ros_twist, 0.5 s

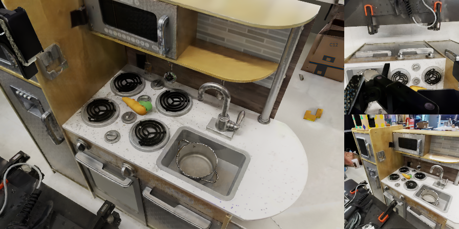R 377 16 559, -2 3 -100, -2 100 3, 88. Camera 220 -361 832, 56 34 -76, 52 -85 0

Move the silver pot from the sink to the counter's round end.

twist: {linear: {x: 0.218, y: -0.060, z: -0.128}, angular: {x: 0.17, y: -0.07, z: -0.21}}
gripper: {position: 0.088}
